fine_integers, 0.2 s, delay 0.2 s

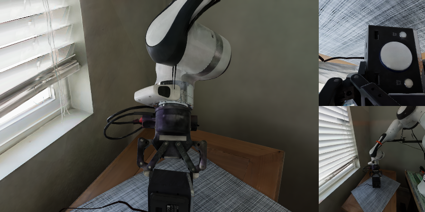R 388 -77 90, -21 69 -70, -95 -30 -1, 75. Camera 255 336 513, 31 -82 -48, -94 -35 0
38833,-7750,8990,-20461,14863,8553,7457

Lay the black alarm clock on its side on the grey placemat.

38956,-7931,6493,-20659,14853,8285,3985
